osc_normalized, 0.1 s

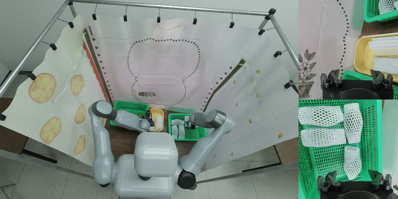R 473 -418 153, 26 -19 -95, 96 -7 28, 82. L 515 -24 216, 69 -21 -69, -72 -8 -69, 80. Camera -86 -4 1468, 52 0 -85, 3 -100 2

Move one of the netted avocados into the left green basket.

[0.002, 0.004, 0.005, 0.000, 0.000, 0.000, -0.82, 0.000, 0.000, 0.000, 0.000, 0.000, 0.000, -0.76]
